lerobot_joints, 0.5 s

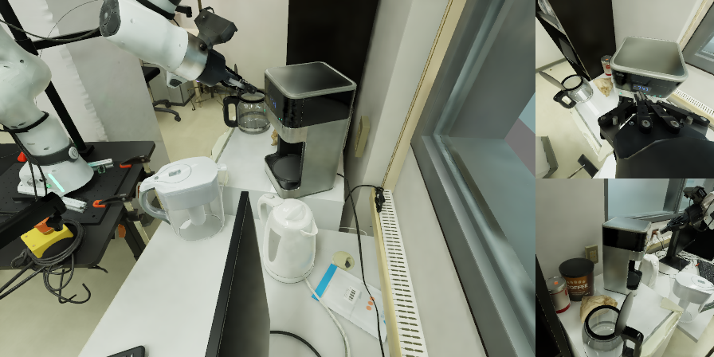R joints 4 -4 -13 -129 75 145 79, 636 -29 347, 68 45 -58, 55 -83 0, 0. Camera 669 -717 645, 1 75 -66, 100 -1 0
{"j1.pos": 3.5, "j2.pos": -3.8, "j3.pos": -13.1, "j4.pos": -129.1, "j5.pos": 75.1, "j6.pos": 145.2, "j7.pos": 79.4, "grip.pos": 0}

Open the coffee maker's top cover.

{"j1.pos": 3.8, "j2.pos": -1.9, "j3.pos": -12.8, "j4.pos": -127.7, "j5.pos": 78.0, "j6.pos": 147.3, "j7.pos": 79.3, "grip.pos": 0}
